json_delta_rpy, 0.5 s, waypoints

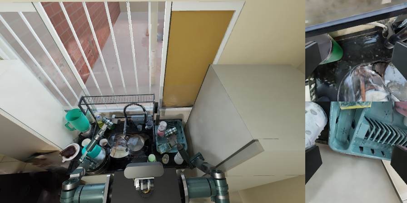R 410 -249 392, 22 -31 -92, 94 33 11, 80. L 659 325 401, 53 -6 -85, -22 -97 -7, 79. Camera -73 -21 1544, 65 -4 -76, -6 -100 1

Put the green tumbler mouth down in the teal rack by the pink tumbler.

{"right": {"position": {"x": 0.2, "y": -0.2, "z": 0.1}}, "left": {"position": {"x": 9.6, "y": 58.4, "z": -56.3}, "rotation": {"roll": 0.7, "pitch": 0.6, "yaw": 10.0}, "grip": 1.00}}
